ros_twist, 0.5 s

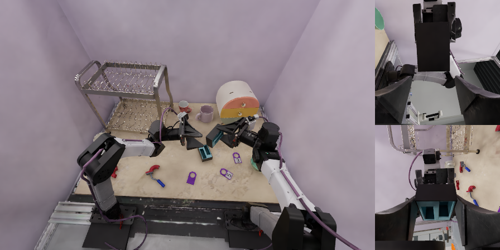R 306 -172 269, 62 77 -14, -3 -15 -99, 61. L 270 -82 258, 2 -99 13, -1 13 99, 77. Camera -91 -47 801, 63 4 -78, 4 -100 -1

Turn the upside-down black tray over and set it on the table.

right_twist: {linear: {x: -0.010, y: 0.099, z: -0.094}, angular: {x: -0.41, y: 0.48, z: -0.04}}
right_gripper: {position: 0.050}
left_twist: {linear: {x: -0.021, y: 0.077, z: -0.017}, angular: {x: 0.50, y: -0.42, z: 0.18}}
left_gripper: {position: 0.077}
